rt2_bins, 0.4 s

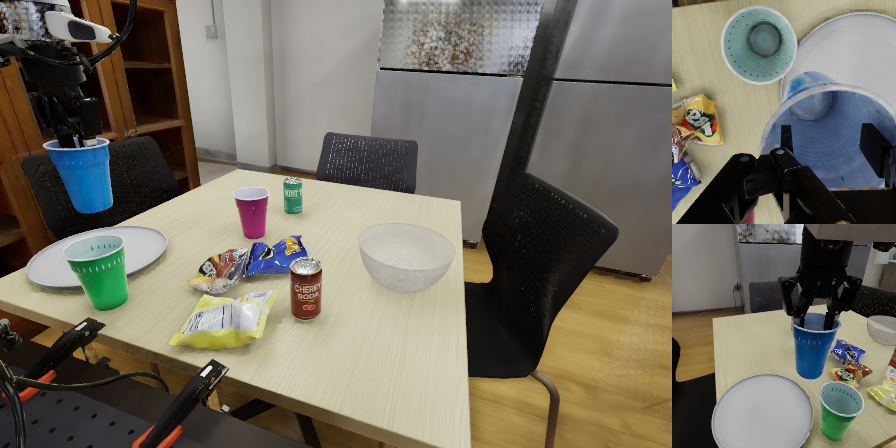R 401 268 264, 3 0 -100, 11 99 0, 53. Camera -8 -325 420, 86 26 -43, 31 -95 4

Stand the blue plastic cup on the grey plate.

0 132 166 128 128 129 129 98
